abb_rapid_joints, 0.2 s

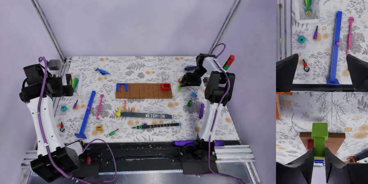R joints -9 128 106 -70 -15 82, 427 -293 72, 1 26 -97, -100 2 -1, 20. L joints 24 61 71 -56 17 17, 258 380 263, 73 0 -68, 1 -100 0, 88. Camera -199 42 899, 57 -4 -82, -3 -100 2
T_ROB_R: MoveAbsJ [-8.7,127.8,106.3,-70.4,-15.0,82.1], vmax, fine, tool0;
T_ROB_R: g_MoveTo 19.7;
T_ROB_L: MoveAbsJ [24.4,61.1,71.4,-56.3,17.2,16.9], vmax, fine, tool0;
T_ROB_L: g_MoveTo 87.6;

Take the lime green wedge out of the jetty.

T_ROB_R: MoveAbsJ [-9.2,128.9,105.8,-69.7,-14.8,81.7], vmax, fine, tool0;
T_ROB_R: g_MoveTo 0.0;
